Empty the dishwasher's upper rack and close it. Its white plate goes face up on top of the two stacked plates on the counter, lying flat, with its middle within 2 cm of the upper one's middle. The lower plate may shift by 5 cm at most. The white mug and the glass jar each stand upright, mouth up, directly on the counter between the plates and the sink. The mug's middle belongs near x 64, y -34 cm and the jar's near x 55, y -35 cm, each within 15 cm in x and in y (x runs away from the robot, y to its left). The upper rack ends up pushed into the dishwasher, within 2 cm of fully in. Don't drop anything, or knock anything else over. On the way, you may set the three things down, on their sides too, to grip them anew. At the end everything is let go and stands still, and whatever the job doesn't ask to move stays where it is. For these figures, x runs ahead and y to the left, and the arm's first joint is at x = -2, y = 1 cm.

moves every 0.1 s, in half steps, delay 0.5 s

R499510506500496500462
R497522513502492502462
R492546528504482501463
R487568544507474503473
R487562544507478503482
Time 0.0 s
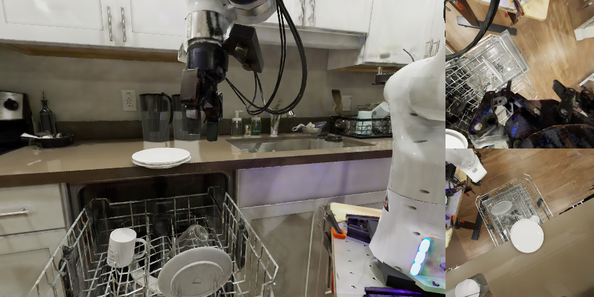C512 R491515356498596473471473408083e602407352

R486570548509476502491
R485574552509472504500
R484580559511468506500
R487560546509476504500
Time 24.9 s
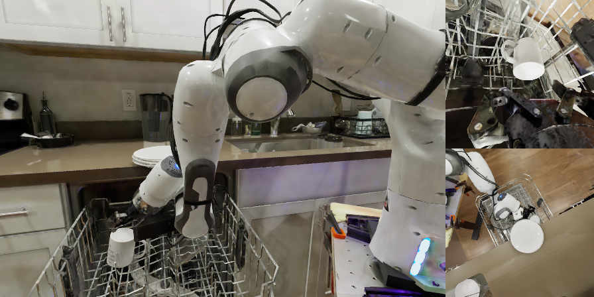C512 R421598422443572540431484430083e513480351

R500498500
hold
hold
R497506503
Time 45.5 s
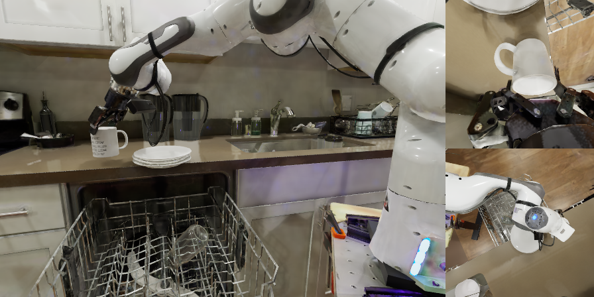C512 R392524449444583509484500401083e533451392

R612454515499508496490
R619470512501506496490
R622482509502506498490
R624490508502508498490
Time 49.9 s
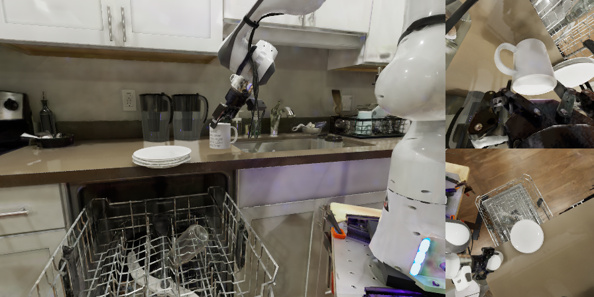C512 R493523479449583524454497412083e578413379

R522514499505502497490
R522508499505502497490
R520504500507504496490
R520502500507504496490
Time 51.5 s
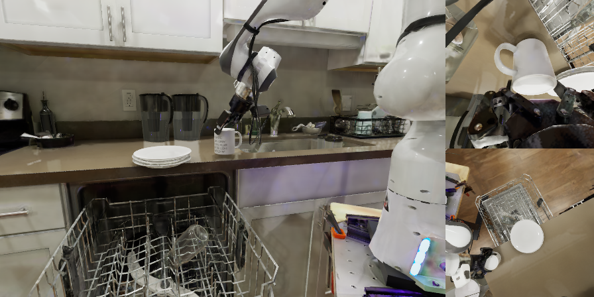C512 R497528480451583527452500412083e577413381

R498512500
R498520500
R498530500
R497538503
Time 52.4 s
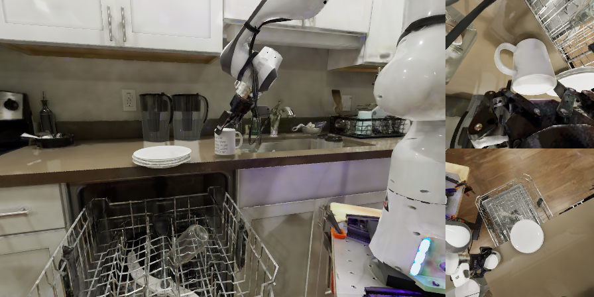C512 R498529478451583527452500412083e577413380

R492510512
R492510512
R492510512
R492510512
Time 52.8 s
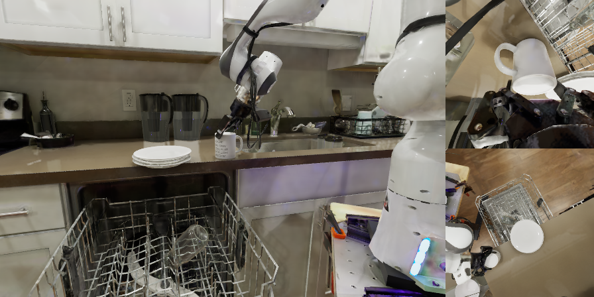C512 R498532478451583526452499412083e577414382

R494510511
R497510507
R501510504497500495500
R504510499494500489500
R505512497490502484500
R506512491486502481500
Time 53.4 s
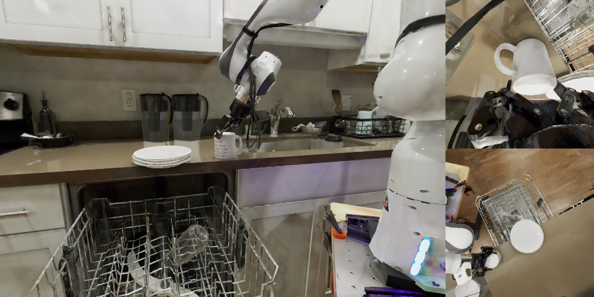C512 R497532479451583526452500412083e576414383

R505514487483504477500
R505514485480504474500
R505514485479504470500
R505514485476504466500
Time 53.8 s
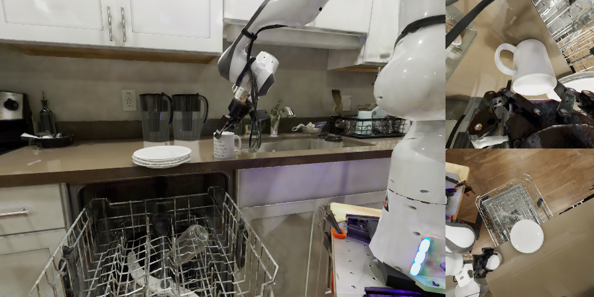C512 R497532480453584526453501412083e576415384

R505516485476504464500
R503516485474506465500
R501518487476506466500
R499520488476506466500
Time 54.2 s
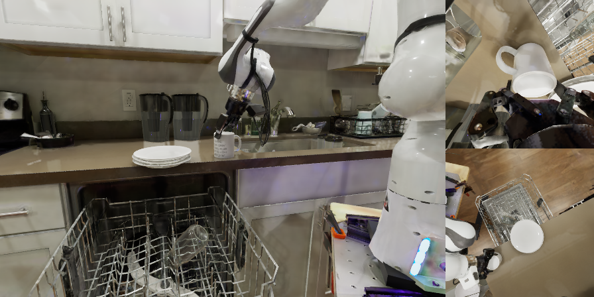C512 R498533481464591521454502411083e575415384

R498524488479504468500
R496526491482504471500
R494528491482504471500
R496530491482506471500
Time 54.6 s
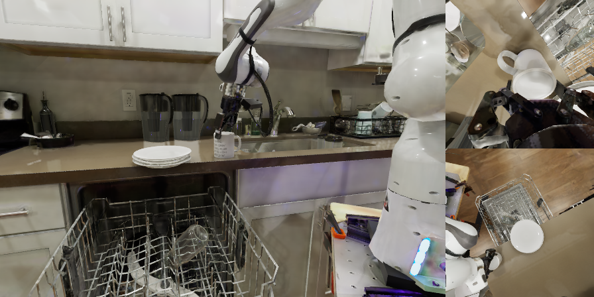C512 R499534480480597512454502411083e572417386

R496532491482506471500
R494530493484504471500
R494524493484504473500
R493516495486504474500
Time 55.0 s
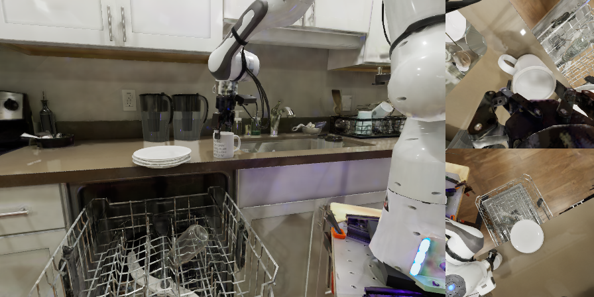C512 R499534480494600504454501411083e568420389

R491508498490504480500
R489500498493504485500
R487492499496504489500
R489486498498504492500
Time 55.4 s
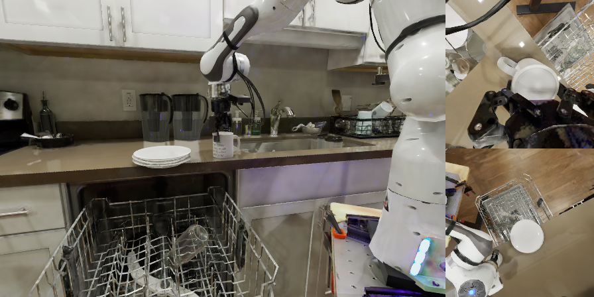C512 R499538479506600497454500411083e563425394

R489482496499504494500
R489480496499504494500
R492482493499504494500
R496484491499504494500
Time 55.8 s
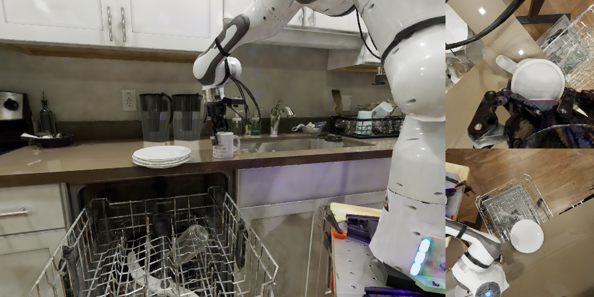C512 R498541480514599492454499411083e559430398

R498488488499504494500
R499490486499504494500
R501490485499504494500
R501488485499504494500
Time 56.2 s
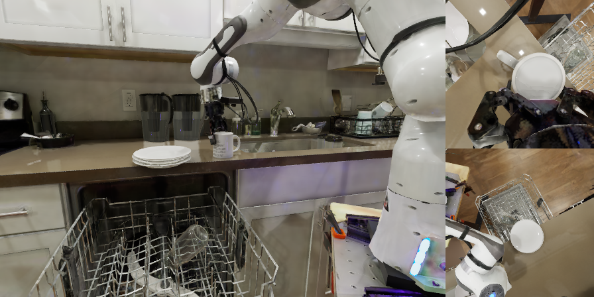C512 R496540481515599492454500411083e557431399

R499488488
R500490492
R501494496
R503496497
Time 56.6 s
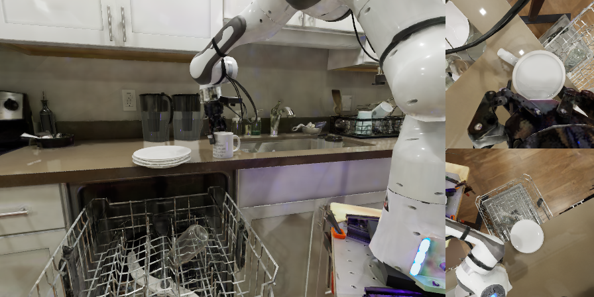C512 R496540482515599492454500411083e557432399

R503498497
hold
hold
hold
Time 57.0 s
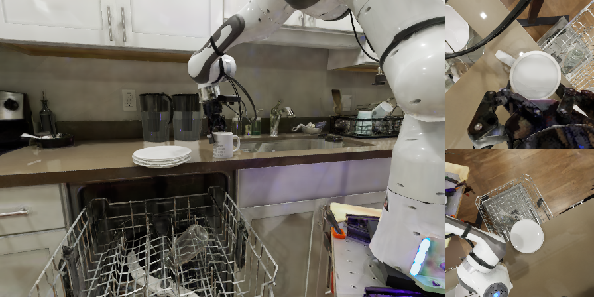C512 R495539480517598491453501412083e556432399

R500494500
R500488500
R498470502
R497452505
R495434503500504502500
R494422501505506503500
R495430497510514508500
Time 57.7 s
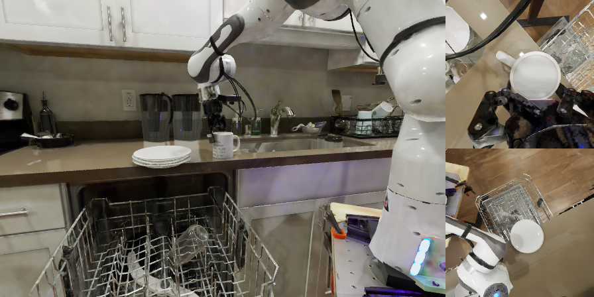C512 R496538480517598491453501412083e556432398

R498442488517520511500
R502464479522528516500
R502484473528532518500
R507496468531536520500
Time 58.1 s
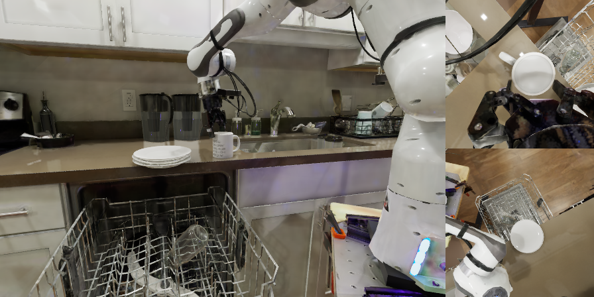C512 R495532481517598492452501412083e557430397

R511500465533538522500
R513498465533538522500
R515496464533538522500
R515494464533538522500
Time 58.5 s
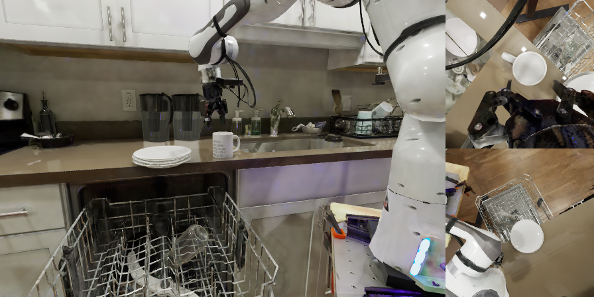C512 R494522481512599498442505419083e560425393

R513494465535538521500
R511494463534538524500
R509494463534536524500
R509494463534536524500
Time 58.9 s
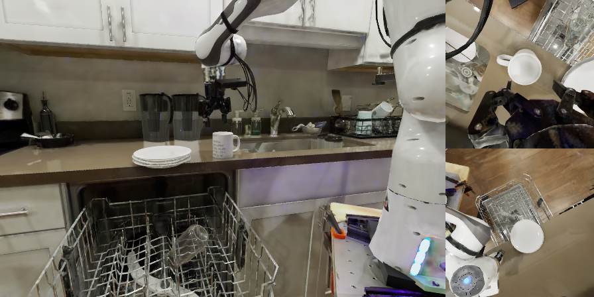C512 R494522479504599513426512433083e566418384

R509494463532536524500
R507494464532536526500
R505492464532536526500
R505492464532536526500
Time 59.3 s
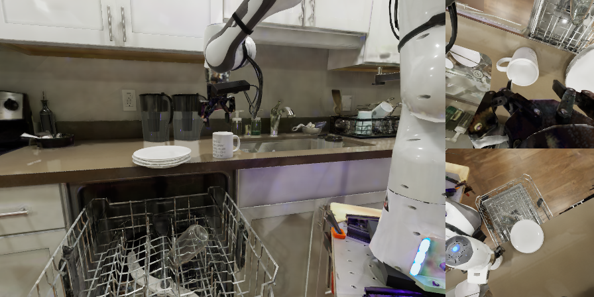C512 R495520476500595530413515452083e571414377

R502494463530536526500
R502498463532530524500
R502502463533528520500
R508512460537522513500
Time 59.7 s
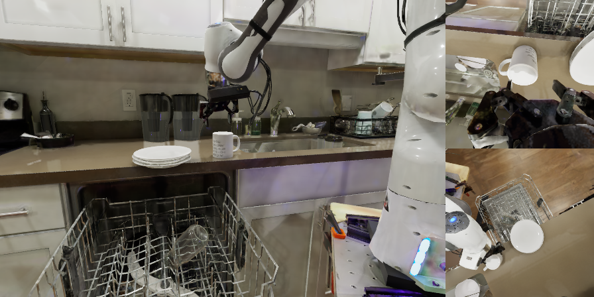C512 R496519473500588547404514474083e575411372

R507516456542518507500
R504524452546512505500
R504528450547508502500
R502534453549506500500
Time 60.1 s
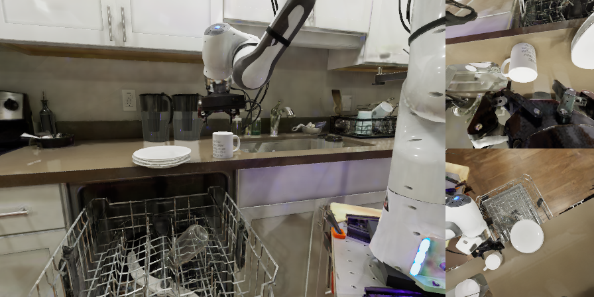C512 R496518470500578563400505494083e577410369

R501540455549506498500
R498544464548506496500
R496544472548508494500
R494544489547510492500
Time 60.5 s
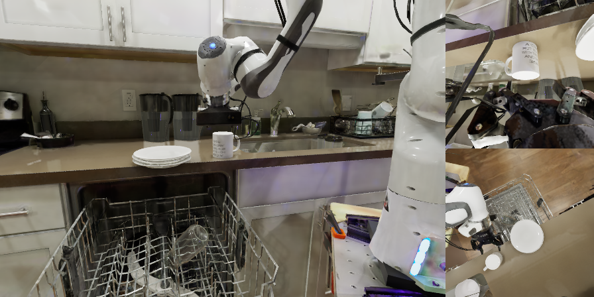C512 R497519465505561579400501505083e576410367

R488542502543510491500
R484538510531508491500
R483534516523508493500
R483530518519508494500
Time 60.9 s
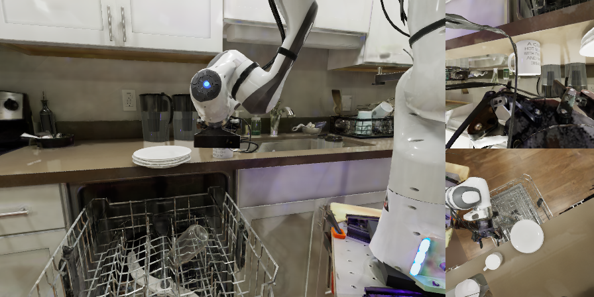C512 R499522460509537593401500510083e568412367

R486526519519508494500
R488526513513506493500
R490528510510506492500
R491528508509506492500
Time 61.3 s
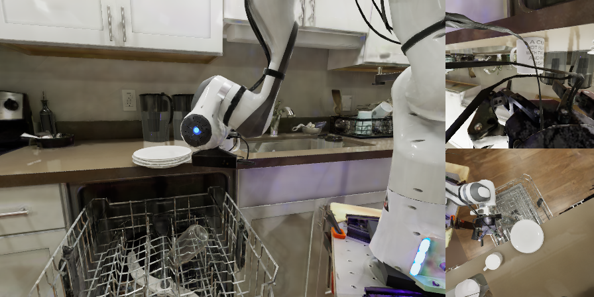C512 R499524459516514598401499516083e555418369

R493526506505504493500
R497526503
R498524500
R502522498
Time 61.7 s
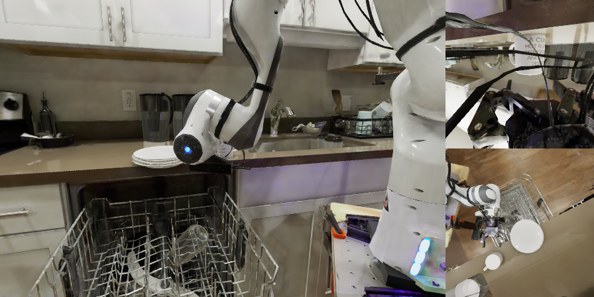C512 R498525462520504598402498520083e548424371

R502520498
R502520498
R502520498
R502516498
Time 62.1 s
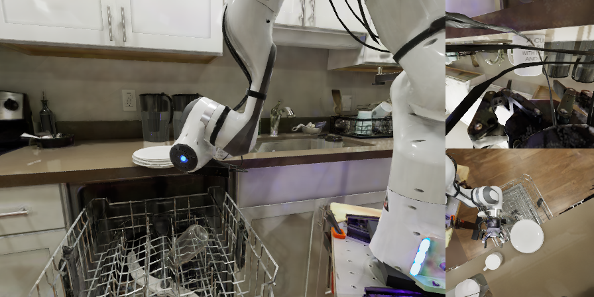C512 R496526463521499598402498521083e544427371

R502510498
R500504500
hold
hold
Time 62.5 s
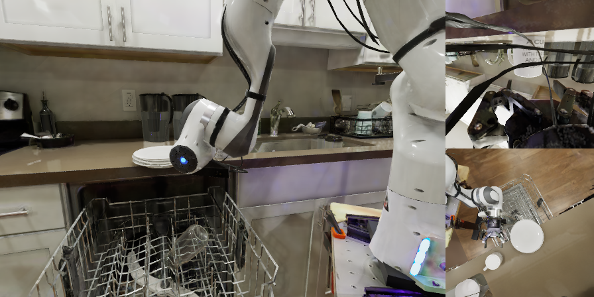C512 R496527463521499598402499521083e543427372

hold
hold
hold
hold
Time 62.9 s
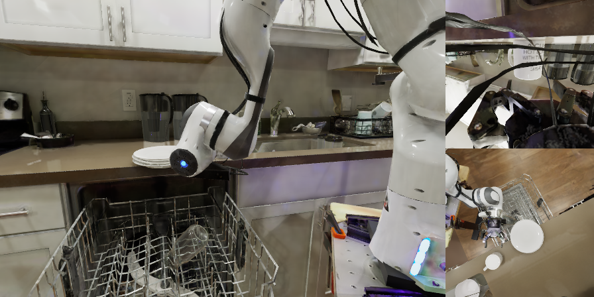C512 R496528463521499598402500521083e542428372

hold
hold
hold
hold
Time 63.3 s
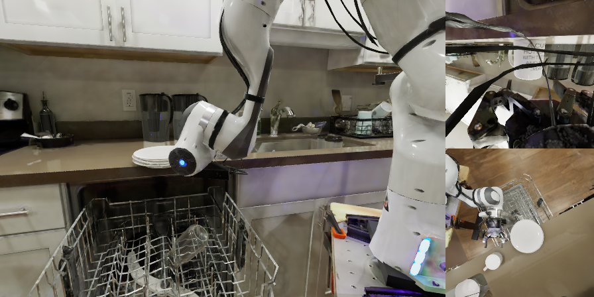C512 R496528463522500598402500522083e542428372

R504500509
R506502519
R510504539
R512508555
R510512565
R509516572
R505526562
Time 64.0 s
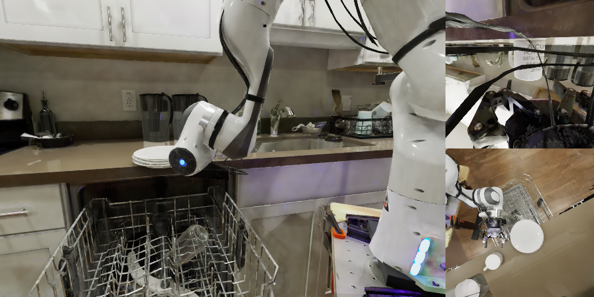C512 R497529463522500598402501522083e542428372

R501534551
R496542540
R493544532502494502500
R493538524504494501500
